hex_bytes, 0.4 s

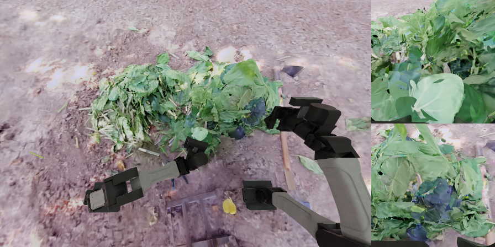R 418 568 211, 0 68 73, 100 0 0, 74. L 74 778 159, 26 40 88, 95 5 -31, 65. Camera 838, 2 95 32, 100 -2 0

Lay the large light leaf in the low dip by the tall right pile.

8008008008008008000017678048387F97FA800304
